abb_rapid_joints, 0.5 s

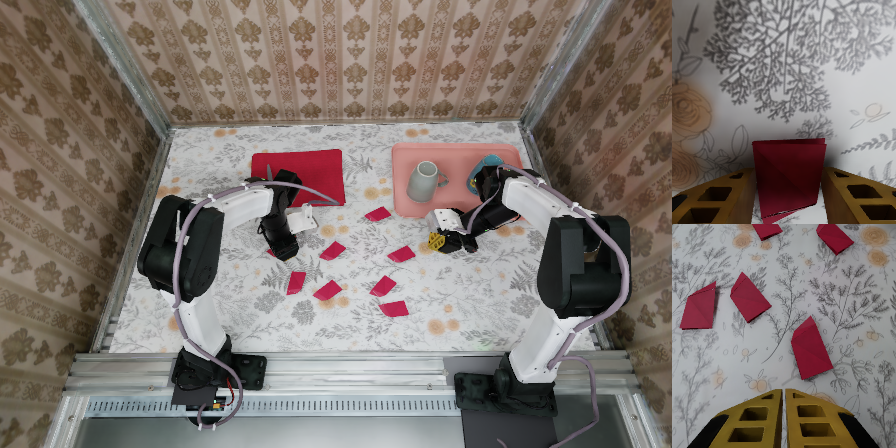R joints 4 109 75 -65 -44 -103, 300 -157 88, -19 68 -71, 96 27 -1, 0. L joints -20 107 66 -49 -1 38, 305 212 13, -1 0 -100, -82 -58 1, 35. Camera -93 20 851, 49 6 -87, 8 -100 -2
T_ROB_R: MoveAbsJ [3.9,109.5,75.5,-65.1,-44.3,-103.2], vmax, fine, tool0;
T_ROB_R: g_MoveTo 0.0;
T_ROB_L: MoveAbsJ [-20.2,106.7,65.6,-48.9,-0.5,38.0], vmax, fine, tool0;
T_ROB_L: g_MoveTo 35.4;

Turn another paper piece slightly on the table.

T_ROB_L: MoveAbsJ [-20.4,104.8,67.5,-52.7,-0.5,37.2], vmax, fine, tool0;
T_ROB_L: g_MoveTo 34.7;
